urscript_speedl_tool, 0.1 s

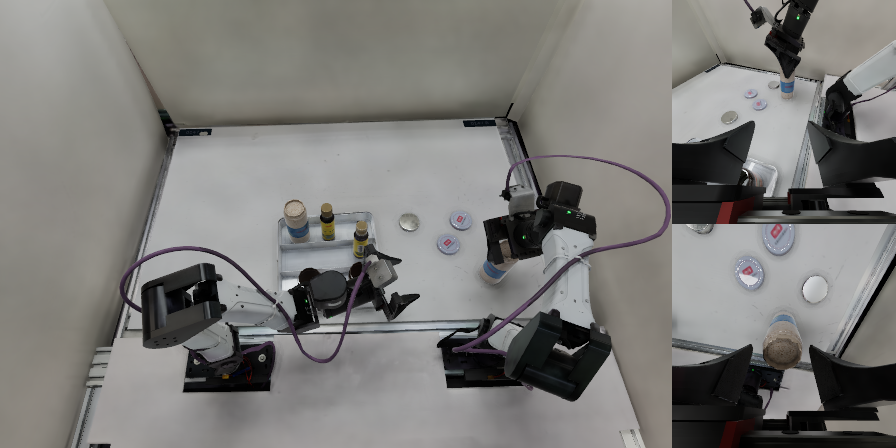R 389 814 401, -11 90 42, 97 1 23, 86. L 134 768 318, 93 1 37, 37 0 -93, 85. Camera 950, -2 86 51, 100 2 0

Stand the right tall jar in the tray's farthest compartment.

speedl(in_tool([-0.003, -0.004, 0.010, 0.00, 0.00, 0.00]), a=5) # right
rq_move(0) # right
speedl(in_tool([0.000, 0.000, 0.000, 0.00, 0.00, 0.00]), a=5) # left
rq_move(0) # left
